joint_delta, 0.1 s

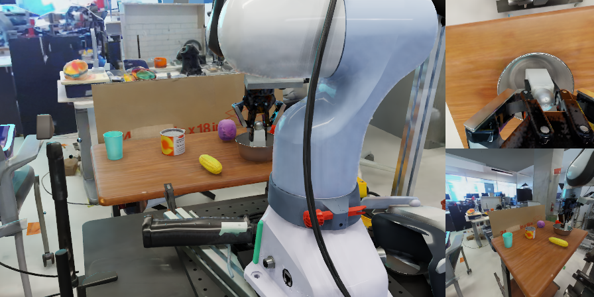R joints -8 24 -4 -130 4 153 -12, 517 -120 60, -1 1 -100, 7 100 1, 31. Camera -471 266 440, 89 -26 -37, -28 -96 0

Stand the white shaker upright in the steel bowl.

R495532503520503514494469
